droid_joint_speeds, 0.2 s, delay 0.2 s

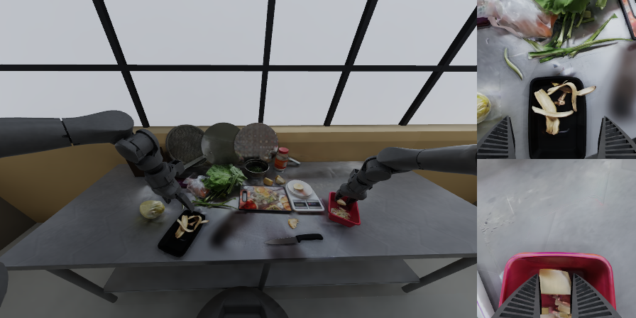R joints 49 -63 -138 -63 137 -34 -21, 571 -578 46, 29 -17 -94, -48 -88 1, 43. L joints -60 75 118 -114 -134 64 43, 448 286 168, 15 -6 -99, -35 -94 0, 119. Base. Camera 53 24 672, 84 0 -54, 0 -100 0

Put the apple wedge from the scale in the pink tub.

[-0.09, 0.05, 0.01, 0.07, 0.01, 0.03, 0.05, 0.69, 0.00, 0.00, 0.00, 0.00, 0.00, 0.00, 0.00, 0.01, 0.000, 0.000, 0.00]
